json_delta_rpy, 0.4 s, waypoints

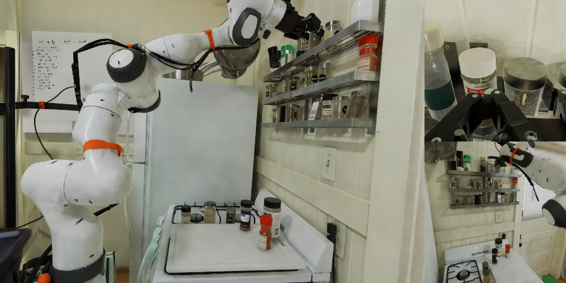R 735 -52 843, 97 -12 -20, -12 -99 -3, 44. Camera 71 -607 484, 43 90 -7, 90 -43 6

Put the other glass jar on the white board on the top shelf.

{"arm": {"position": {"x": -3.4, "y": -2.9, "z": -14.2}, "rotation": {"roll": -1.8, "pitch": -1.0, "yaw": -1.1}, "grip": 0.04}}
